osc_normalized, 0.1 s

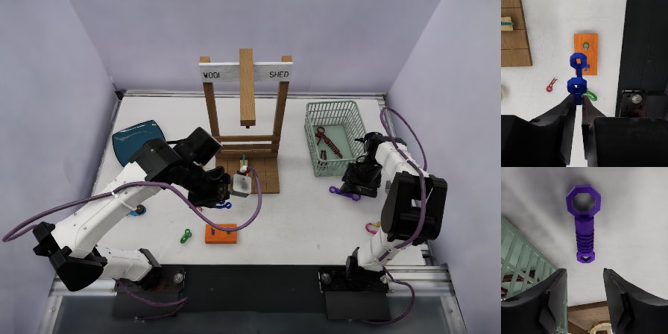R 294 -316 64, -1 0 -100, -94 33 1, 39. L 146 104 248, 0 -47 -88, -100 -1 0, 6. Camera -165 14 956, 51 -1 -86, 0 -100 1

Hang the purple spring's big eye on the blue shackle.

[0.005, 0.002, -0.028, -0.001, -0.008, 0.005, 0.01, 0.000, 0.000, 0.000, 0.000, 0.000, 0.000, 1.00]
